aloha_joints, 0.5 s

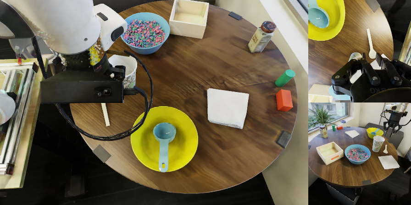R joints -5 -8 -9 -123 6 113 -105, 491 -100 128, -2 12 -99, -100 4 2, 34. Camera 604 -373 563, 3 45 -89, 100 -7 0
[-0.092, -0.132, -0.154, -2.140, 0.107, 1.973, -1.836, 0.38]

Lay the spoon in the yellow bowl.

[-0.113, -0.083, -0.211, -2.157, 0.179, 1.982, -2.165, 0.38]
